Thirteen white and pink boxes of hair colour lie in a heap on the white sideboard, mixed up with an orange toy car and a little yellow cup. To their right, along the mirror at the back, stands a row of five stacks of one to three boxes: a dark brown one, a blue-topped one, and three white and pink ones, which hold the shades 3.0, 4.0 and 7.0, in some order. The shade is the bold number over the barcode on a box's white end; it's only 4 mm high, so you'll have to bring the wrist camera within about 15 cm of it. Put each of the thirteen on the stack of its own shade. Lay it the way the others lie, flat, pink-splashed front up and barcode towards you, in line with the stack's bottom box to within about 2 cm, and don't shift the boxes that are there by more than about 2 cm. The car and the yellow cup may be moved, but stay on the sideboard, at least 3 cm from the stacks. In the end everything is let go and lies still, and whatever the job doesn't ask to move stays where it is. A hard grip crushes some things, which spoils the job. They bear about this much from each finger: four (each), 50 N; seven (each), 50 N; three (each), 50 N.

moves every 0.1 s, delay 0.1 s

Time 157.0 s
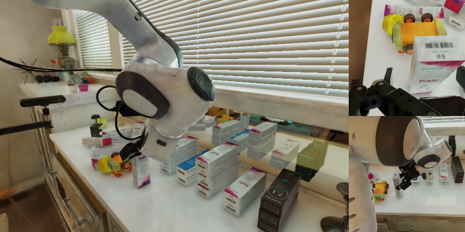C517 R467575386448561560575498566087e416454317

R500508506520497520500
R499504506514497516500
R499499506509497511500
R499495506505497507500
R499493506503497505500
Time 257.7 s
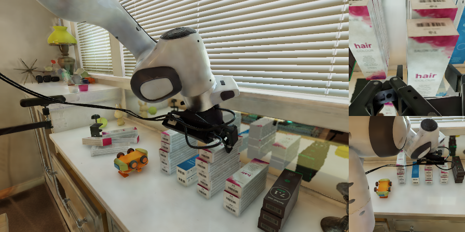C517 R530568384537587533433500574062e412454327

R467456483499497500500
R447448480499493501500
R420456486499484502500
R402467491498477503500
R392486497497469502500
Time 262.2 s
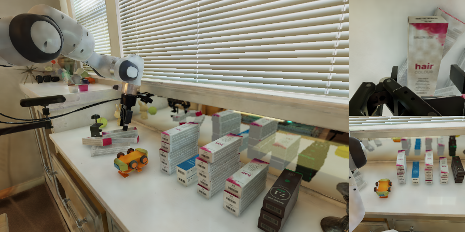C517 R432585474476596488542499409074e404492373

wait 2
R501493500
R501488500
R501490500
R500496499
R498509497
R496520496
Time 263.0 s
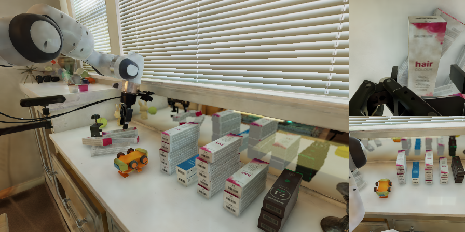C517 R432583474476596488542499409074e404492373

R495524496
R495524497
R496517499
R497509501
R498504502
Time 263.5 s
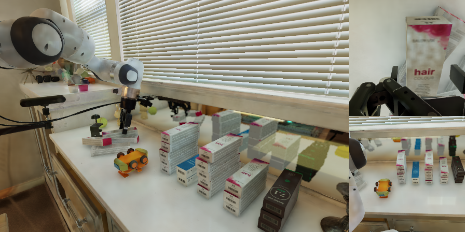C517 R431589473476596486542498409074e404493374

R499502502
R499502502503500500460
R499502502503500500460
R498501500502500500460
R497500498501500501460
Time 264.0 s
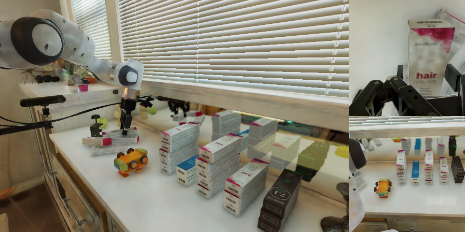C517 R432590474476596488542499409056e404493374

R497497497501500501460
R498497497500500501460
R498497498500500501460
R500497498500500501460
R501498499
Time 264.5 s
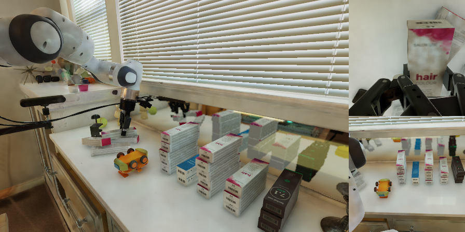C517 R431590473476596488542499409046e404492374

hold
hold
hold
hold
hold
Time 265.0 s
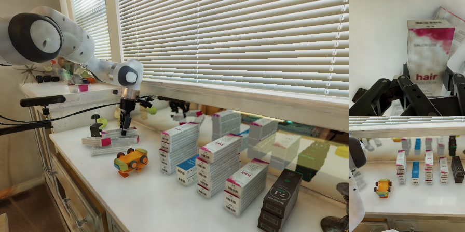C517 R431590473476596489542500409046e404490373

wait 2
R499496501
R500492501
R499479500
R500468498
R498459482499505498490
R497454466498510497490
R494459442496520495490
R493465425496527493490
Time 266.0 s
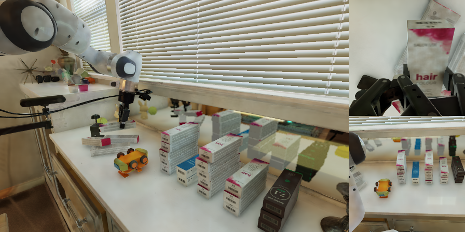C517 R431577469476597490536500407046e402480366

R492473413496534491490
R489479406495538490490
R486485402495542490490
R485489403496544490490
R487487411498546490490
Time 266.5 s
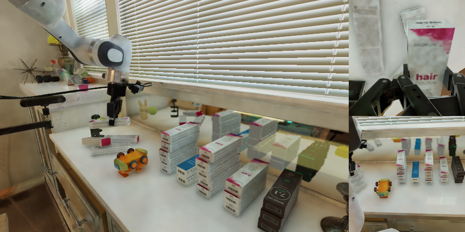C517 R429569441483598494490492401046e394457344

R489483417500547490490
R492480423501547490490
R495479427503548491490
R499477432504548491490
R504476435505549492490
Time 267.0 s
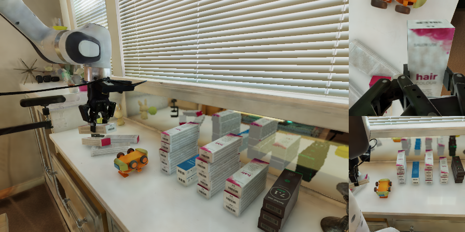C517 R426564413492600498437494422046e387446317

R512473438507549493490
R519471441508549493490
R530468448508549494490
R538466456509549494490
R549465472509548494490
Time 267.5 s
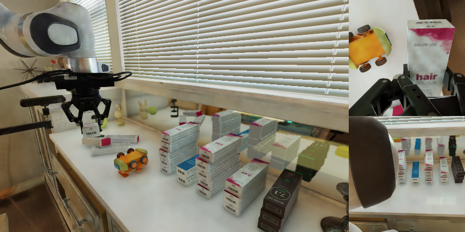C517 R431557393499600505406501466046e381444294

R558465484509548495490
R566468501509547496490
R572471512509547497490
R579476524509545497490
R584482532509544499490
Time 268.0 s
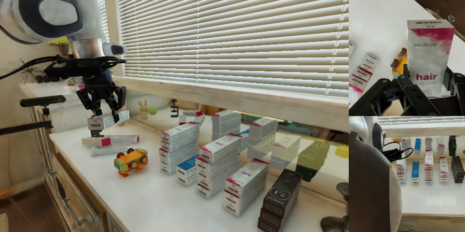C517 R453545387511598515404506529046e377445289

R588495541508540500490
R589506547508537501490
R582516548506529502490
R574523546504522502490
R558521538502514501490
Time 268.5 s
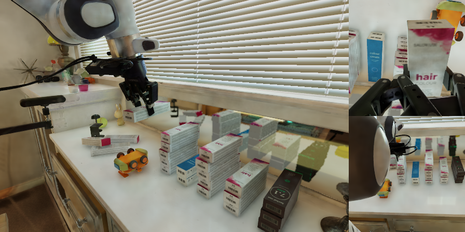C517 R478545398518597519423502564046e386444305

R546516531502509501490
R532508522501506500490
R523501516502504500490
R518497511502504500490
R515495509502504500490
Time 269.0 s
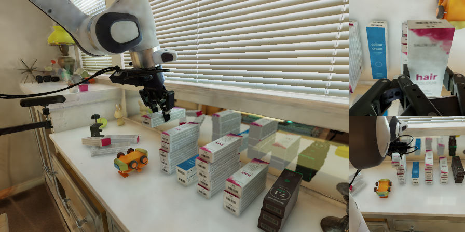C517 R486551404518597518426501567046e394446316

R514496507502503500490
R513497507501503500490
R511498506
R508500505
R504501504
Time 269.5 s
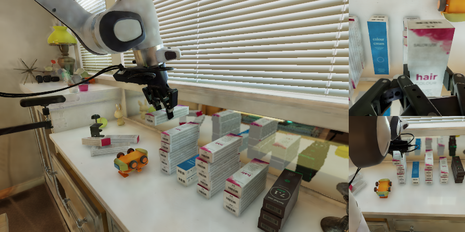C517 R489549405519596519428500569046e395446317

R500501502
R498500500
R497499499
R496499499
R497499499
R497499498
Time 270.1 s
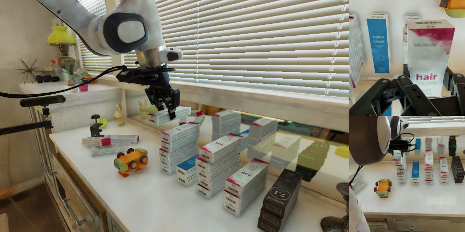C517 R490550406519596519428500569046e396446318

R497499498
R498498498
R498498498
R498498498
R499498499
R499498499
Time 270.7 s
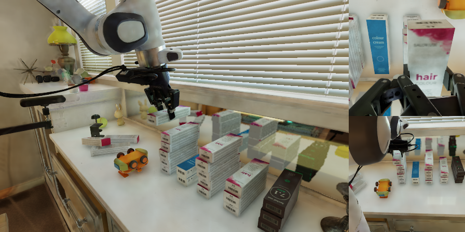C517 R490550406518597518428500569046e396446318

hold
hold
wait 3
R506501495
R512501490
R530501478
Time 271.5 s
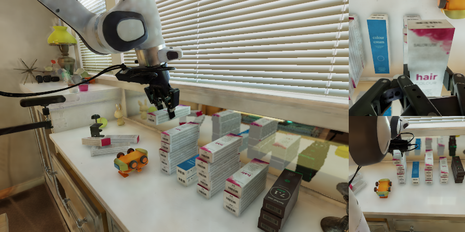C517 R490549405518597518429500570046e397446318

R545500468501500501490
R562501458
R573502454501501501490
R579507454501501501490
R581511456501501501490
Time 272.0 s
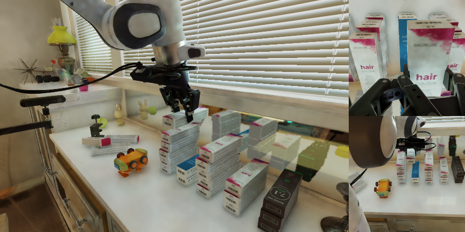C517 R508548388518596520431498572046e401448318

R582518458501500502490
R582522459
R579534462500499501490
R576545465500499501490
R560556476
